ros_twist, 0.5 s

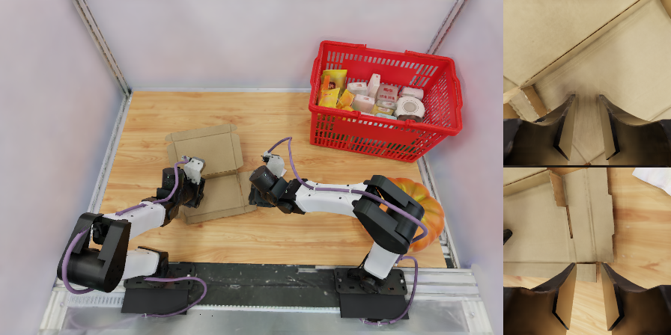R 247 28 49, 55 35 -76, 8 -93 -36, 34. L 271 225 20, 67 -28 -69, -37 -93 2, 31. Camera -164 17 952, 50 3 -87, 3 -100 -2

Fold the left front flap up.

right_twist: {linear: {x: -0.013, y: -0.016, z: -0.005}, angular: {x: 0.08, y: 0.07, z: -0.02}}
right_gripper: {position: 0.034}
left_twist: {linear: {x: 0.000, y: 0.000, z: -0.001}, angular: {x: 0.00, y: 0.00, z: 0.00}}
left_gripper: {position: 0.030}
